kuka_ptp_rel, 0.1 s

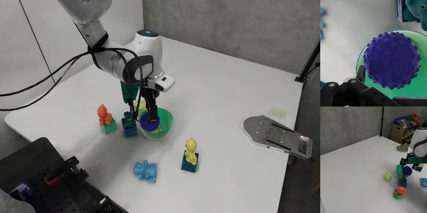R joints 10 32 -3 -125 5 156 36, 544 56 129, -1 0 -100, 55 84 -1, 87. Camera 146 -377 718, 53 51 -68, 69 -72 1

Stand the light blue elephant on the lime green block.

PTP_REL {A1 -2.87, A2 -1.00, A3 1.18, A4 -0.93, A5 2.83, A6 -1.18, A7 -2.40}
GRIP(87.6)
